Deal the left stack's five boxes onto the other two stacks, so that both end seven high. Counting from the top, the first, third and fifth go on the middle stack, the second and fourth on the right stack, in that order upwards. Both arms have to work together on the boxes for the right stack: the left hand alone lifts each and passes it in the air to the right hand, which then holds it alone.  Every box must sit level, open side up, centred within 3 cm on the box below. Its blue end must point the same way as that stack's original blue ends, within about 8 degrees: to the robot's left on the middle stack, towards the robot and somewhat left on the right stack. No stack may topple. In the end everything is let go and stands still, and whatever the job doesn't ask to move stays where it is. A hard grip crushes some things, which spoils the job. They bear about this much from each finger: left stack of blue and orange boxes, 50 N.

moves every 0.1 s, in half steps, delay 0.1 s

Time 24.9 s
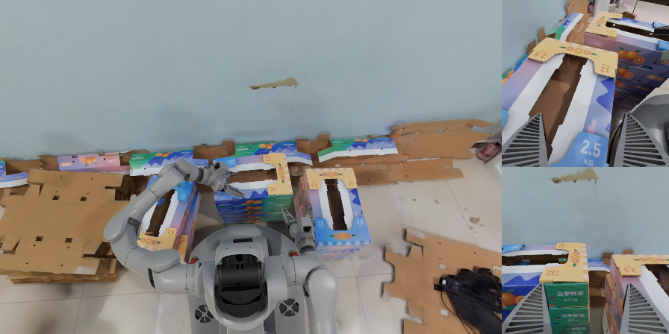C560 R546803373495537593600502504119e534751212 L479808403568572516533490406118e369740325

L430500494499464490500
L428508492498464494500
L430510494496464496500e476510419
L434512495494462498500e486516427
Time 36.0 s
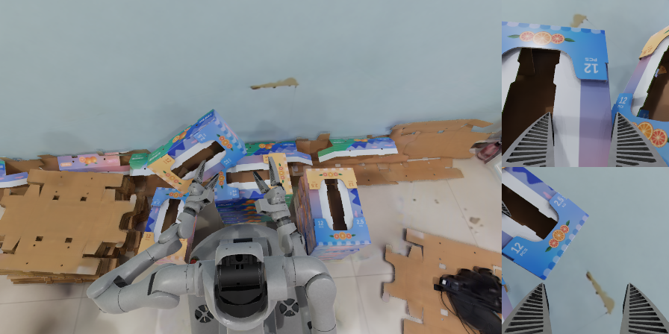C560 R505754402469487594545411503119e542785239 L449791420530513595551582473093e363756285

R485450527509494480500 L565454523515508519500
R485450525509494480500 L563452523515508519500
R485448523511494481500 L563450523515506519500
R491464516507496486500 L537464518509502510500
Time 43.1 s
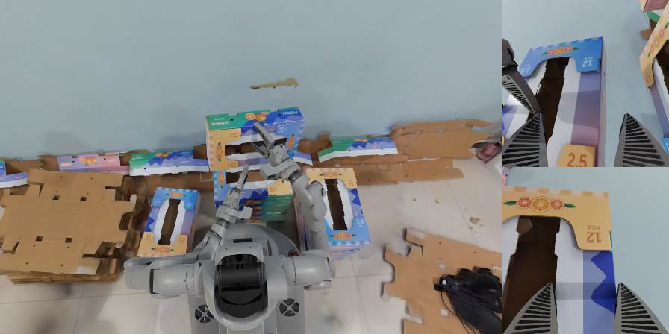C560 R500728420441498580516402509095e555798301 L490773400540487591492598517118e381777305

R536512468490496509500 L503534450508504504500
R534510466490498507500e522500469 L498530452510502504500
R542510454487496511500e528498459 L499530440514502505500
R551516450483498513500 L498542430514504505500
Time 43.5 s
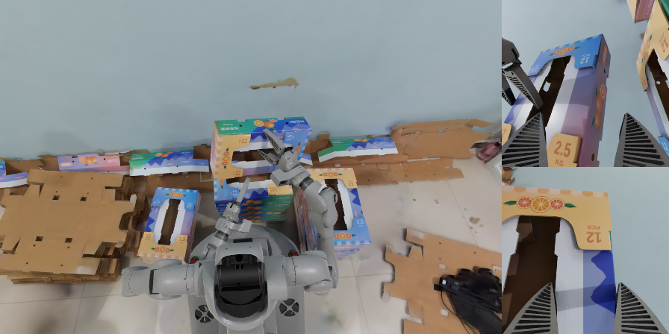C560 R508730413438499579523404518095e557798294 L490778389543480588489596527118e380779298

R534514468488498507500 L499532450508502504500e498508458
R534510466490500509500e526496461 L494536452504502502500e500510454
R542508456485500511500e533492450 L497538436506504498500
R547516448483500511500 L498546430506504498500
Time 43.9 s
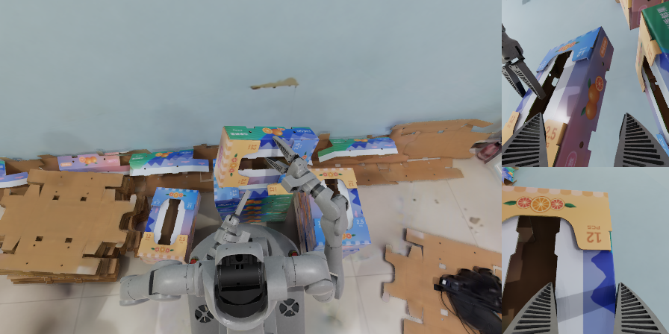C560 R516732405437502578530409527095e561798287 L489783378545474585489593535118e380780291

R532512464488500507500 L496536452
R534508462488502509500e529488449 L488532463496498492500
R543506450483502511500e539482434 L480532461491498484500
R547516444481504511500 L478536455487498481500e503504448
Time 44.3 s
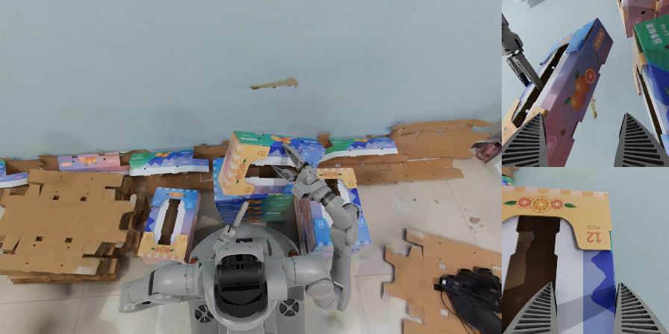C560 R524733396437505578537414535095e565796278 L487789369543471586494594534118e381782285

R526512465488502507500 L486524469493500488500e500502458
R528508465488504507500e525480443 L489522479487500487500
R540506452484506509500e534470426 L484518491483498483500
R547516444477508511500 L480512493481496479500
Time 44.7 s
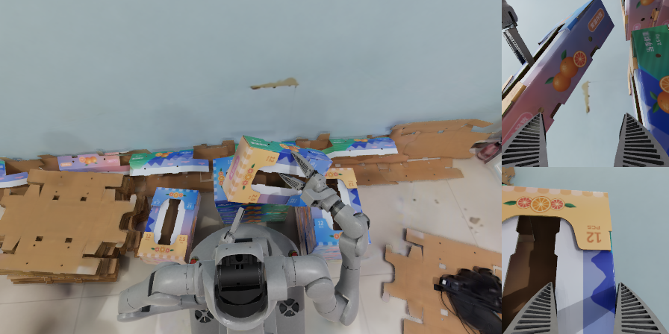C560 R530734388439508579542419541095e569793269 L483793365539474588502596528118e380782279

R549518446477508511500 L478512497479496479500
R551516448477510511500e516462421 L478512499479496479500
R546514452479512511500e521452411 L480508499481496481500
R548524456476514509500 L478510503479496479500
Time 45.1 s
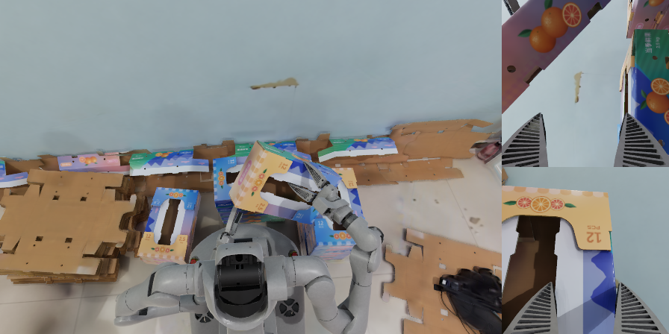C560 R541737377443516581552431550095e573786254 L478796366532482593516598514118e379780276

R554524457473516511500 L474510505477494477500
R544520464480512509500e510450430 L480508503481496481500e489486475
R548522470480514509500e512436421 L478510503479496481500e487482475
R562528471474520509500 L472520503473494477500
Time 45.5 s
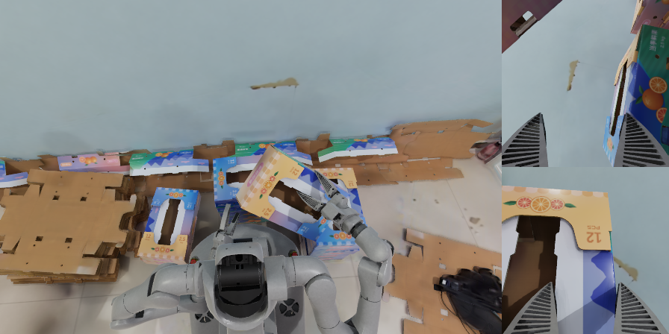C560 R550740369450525583561442554095e576778242 L472798368526491596529596501118e376777273

R547524480478516505500 L480510501481496481500
R545526486480516505500 L478508503481494481500
R557528485476522507500e518436453 L470516506475492477500
R545522490482516505500e514442457 L480508503483494483500
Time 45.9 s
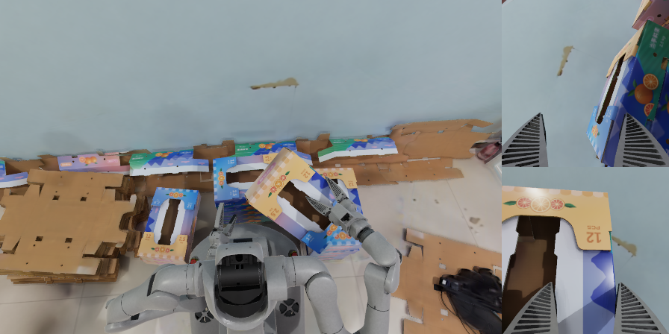C560 R561745366460536584571454554095e579768234 L466801370521503598543590488118e373773271

R544532494480516505500 L480508503483496483500e487476479
R554534499476520507500 L468518508475492477500e481466477
R542526498482516503500 L482520495479496483500
R540528502482516503500 L480516495481494483500
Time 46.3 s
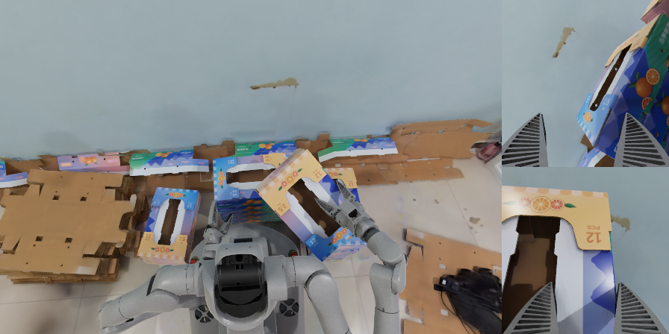C560 R569750365467545583577463551095e583759229 L461803371517512598552583481118e370768269

R552534509478522505500 L466522502475492479500
R542528506482516501500 L476512501483494483500
R540530508482514501500 L478514497483494485500e489470471
R551536513478520503500 L466524500477490481500e488464461
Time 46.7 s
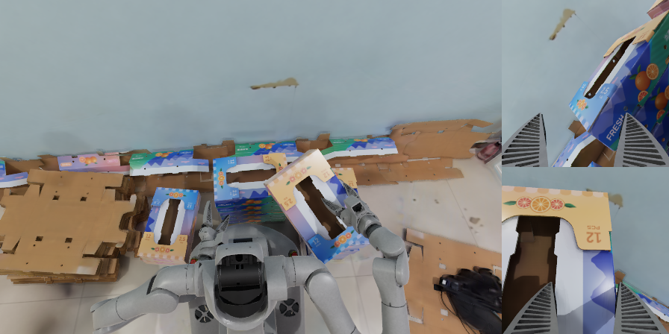C560 R578756367476555580584471546095e591751231 L454806373514523596562574474118e366762268

R542530510482516501500e543452522 L479528487477492481500
R537530512482516501500e541448526 L479528487479494483500
R549538516478520503500 L466530494475490481500
R541534514482516501500 L476528491479492483500e498474458
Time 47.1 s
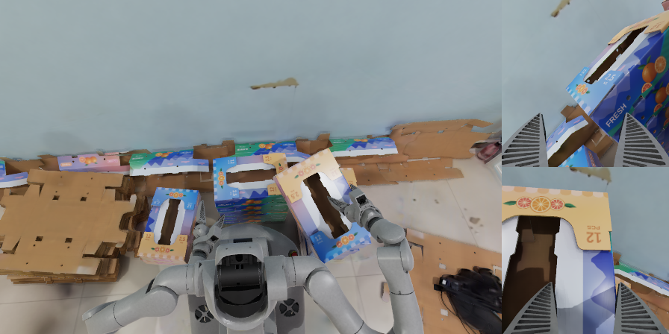C560 R589764370486566574591479536095e600740237 L445811374510537592573560468118e364754262

R539532516482516501500e534444532 L475530489479492483500e505480446
R545540520480518503500e536432538 L464536492477490481500
R543540516480516501500 L470532491479490483500
R539540518482516501500 L468532490479490483500
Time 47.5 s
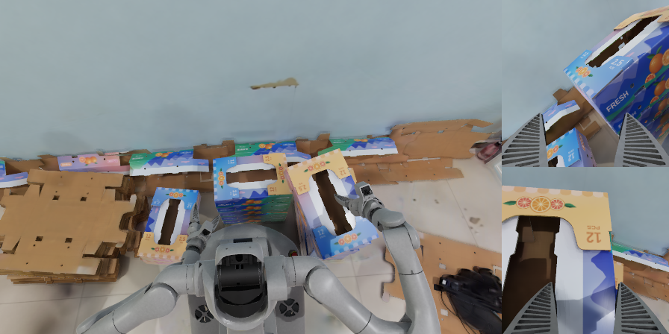C560 R596770373493573567595484528095e607731245 L440816374509547588580549466118e364750255

R545544522480518501500e528440549 L458534494477488483500
R541542522482516501500e522432543 L462534492479488485500
R539546522482516501500 L460536494481488485500
R541550524482516503500 L456534498481488485500
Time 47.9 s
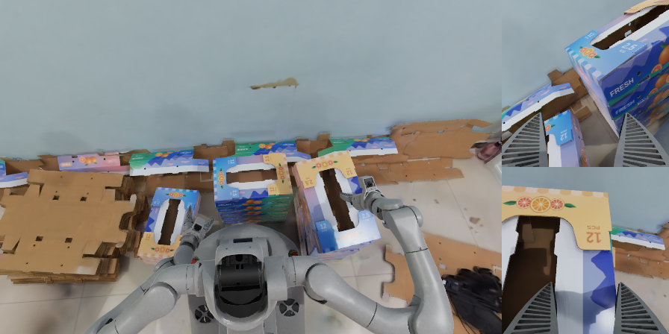C560 R605778377500581558598488517095e612722254 L432822373509558581587535466118e367750248

R541548526482516501500e515460565 L456534498481488485500
R537552524482516501500e511466563 L456534498481488485500
R535562522482514501500 L456536500481488487500
R533562524484514501500 L454536500481488487500
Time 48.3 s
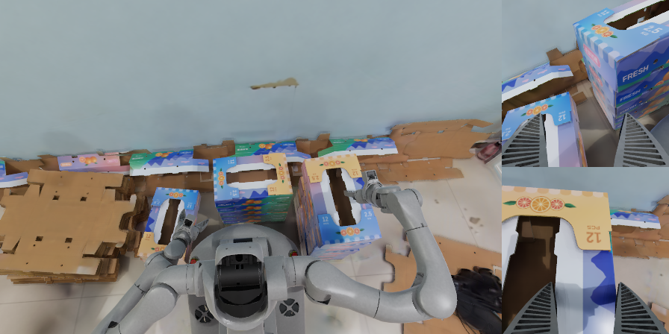C560 R615790382506588546599490506095e615716267 L423830372509569572593519470118e369752244

R515536517492508502500 L472518503488492491500
R505528510496504502500 L468524502487490489500
R506530508496504502500 L456538500481488485500e495510520
R508530508 L452536504483488487500e489502523
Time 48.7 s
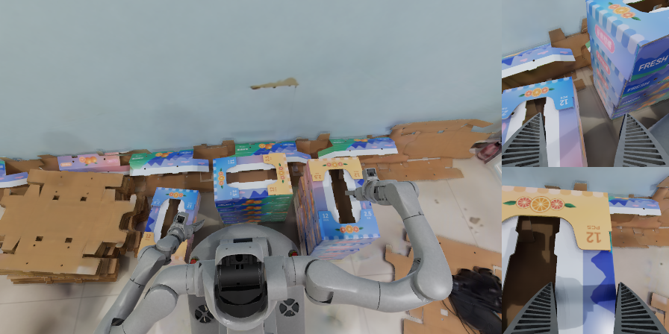C560 R618797385508591541600491502095e615717274 L415837371510577563597508475118e370756245

R502516506 L454538504483490489500
R498504504 L452544502481488489500
L450542503481488489500
Re500512502 L470522506490492494500e481480527
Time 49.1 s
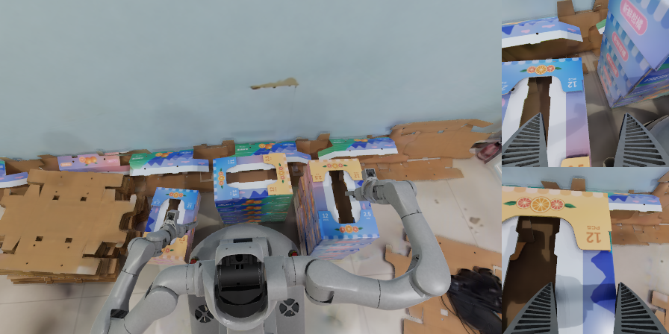C560 R619799385508591541600491501095e615718276 L406846371512584553598497482118e368756251

Re500512502 L480520509494496496500e477470525
L482528505492496496500
L486530501492496494500
L488520507494496496500
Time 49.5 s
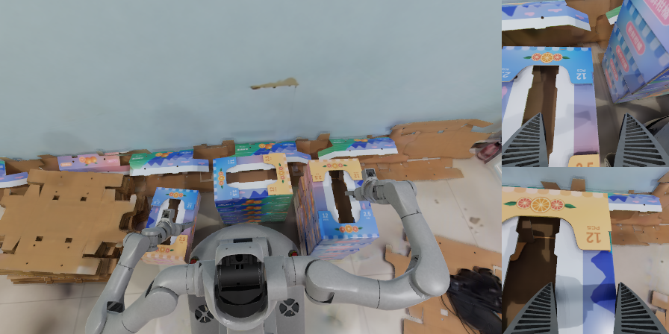C560 R619799385508591541600491501095e615719276 L402851372513586550599493486118e365754256

L492518506496496496500e487484521
L492512506e487478519
L492512502496498498500
L498514498
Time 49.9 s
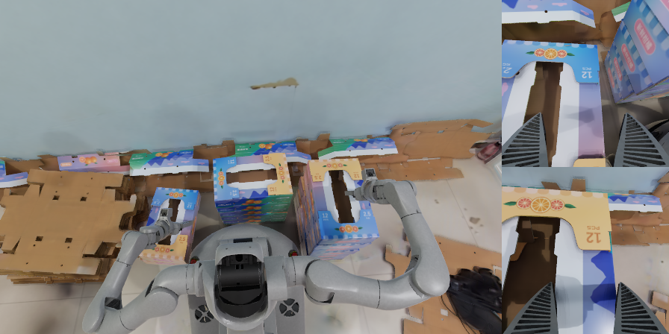C560 R618799385508591541600491501095e615719276 L400854372514587548599491488118e364752259

L496508502
L498508502498500498500
L498508504
L498506504498498498500
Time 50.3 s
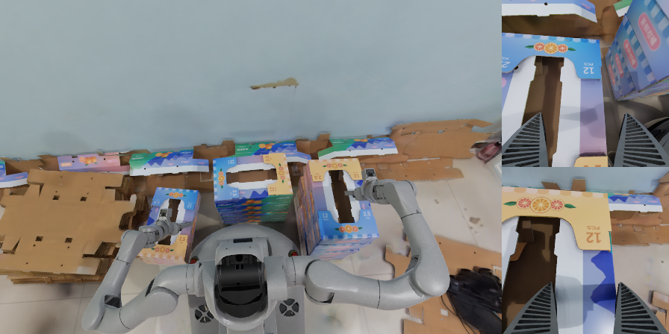C560 R618799385508591541600491501095e615719276 L399855372514588546599490489118e363752260

hold
Le496490506
Le496488504
hold
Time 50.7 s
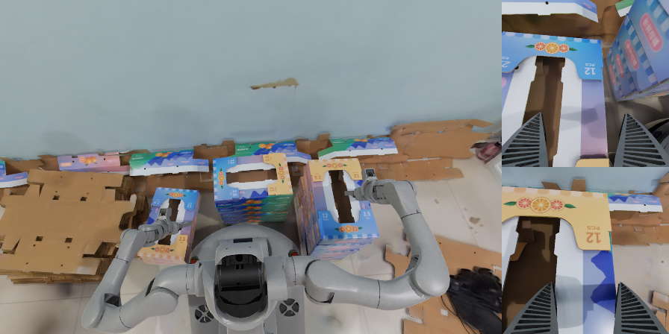C560 R618799385508591541600491501095e615719276 L399856373514588546599490489118e363751261

hold
hold
hold
hold
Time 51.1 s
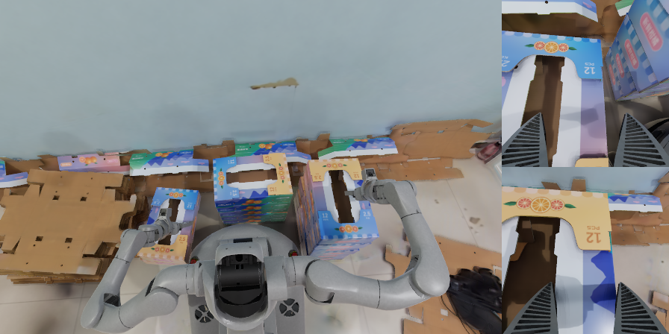C560 R618799385508591541600491501095e615719276 L399856373515588546599489489118e363751262

hold
R500500500500500500525 L505526514
R500500500500500500525 L509552528
R502500500500500500517 L498530536
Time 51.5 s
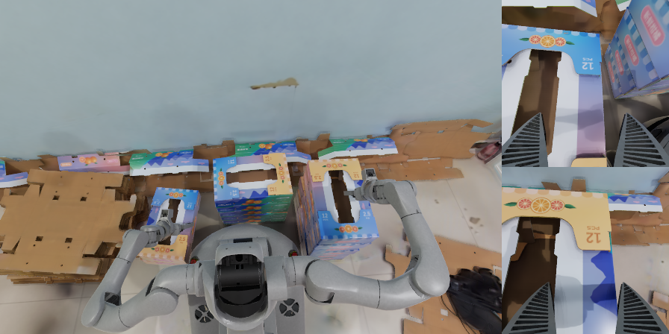C560 R618799385508591541600491501116e615719276 L401863373515589544599488490118e363752264

L498518538
L502532532
L502526532
L498514530
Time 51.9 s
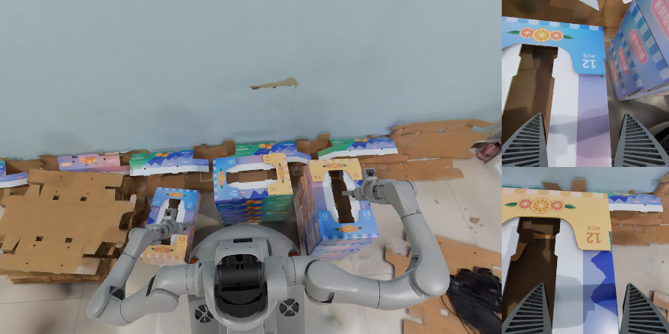C560 R618799385507591541600491501119e615719276 L401869377515588545599489490118e363756269

L499502520502500498494
L499496512502500498494
L500496508502500500488
L498496506502500500488
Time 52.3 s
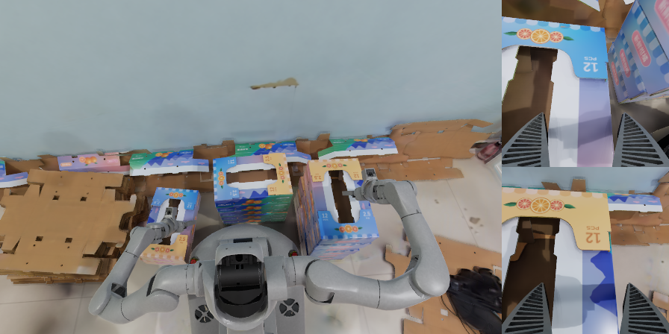C560 R619799385508591541600491501119e615719276 L402870379515588545599488490110e363757271

L498496506502500500488
L500496504502500500488
L500498502500500500488
L502498502500502500488
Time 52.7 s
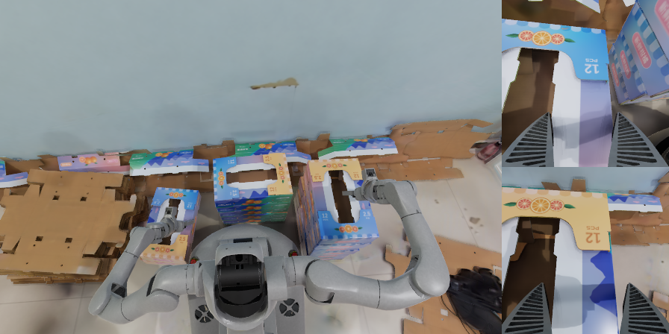C560 R619799385508591541600491501119e615719276 L401870380515588546599488490095e363757271

L500498502500502500494
L500500500500500500494
R498492496502500500500 L500502500500500500494
R498484494506500500500 L500502500500500500504
